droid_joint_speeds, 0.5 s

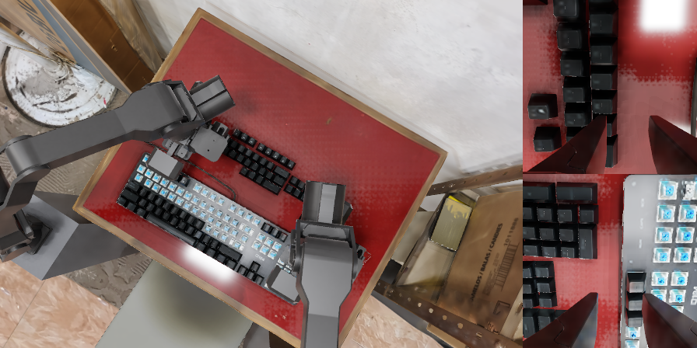R joints 25 99 83 -71 0 113, 295 -171 124, 4 3 -100, -100 -2 -4, 23. L joints -29 118 93 -63 -1 60, 353 124 57, 4 0 -100, -100 -2 -4, 21. Camera 292 -84 890, 8 6 -99, 53 -85 0

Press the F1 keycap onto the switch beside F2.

[0.00, 0.00, 0.00, 0.00, 0.00, 0.00, 0.74, 0.16, 0.38, 0.47, -0.12, 0.04, 0.18, 0.74]
